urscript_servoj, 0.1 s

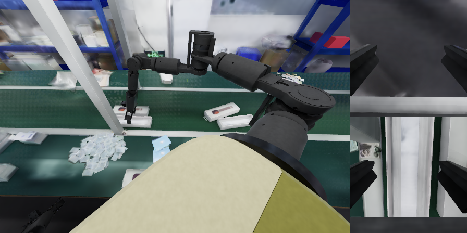R joints -2 83 2 -38 96 75 -15, 643 -165 51, 14 25 -96, 72 -69 -7, 76. L joints -79 -91 105 -100 18 45 -22, 588 402 -173, 72 -1 -69, 2 -100 3, 78. Torso joints 0. Base. Head -42 49. Camera 101 -42 609, 49 -45 -75, -67 -74 0
servoj([-0.0371, 1.4547, 0.0347, -0.6689, 1.6690, 1.3043, -0.2619]) # right
rq_move(6) # right
servoj([-1.3804, -1.5945, 1.8248, -1.7514, 0.3128, 0.7912, -0.3807]) # left
rq_move(0) # left
set_torso([0.000])
set_base([0.000, 0.000, 0.0000])
set_head([-0.7410, 0.8502])

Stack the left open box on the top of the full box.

servoj([-0.0578, 1.4549, 0.0429, -0.6368, 1.6747, 1.3039, -0.2799]) # right
rq_move(0) # right
set_base([0.000, 0.000, -0.0001])
set_head([-0.7391, 0.8488])
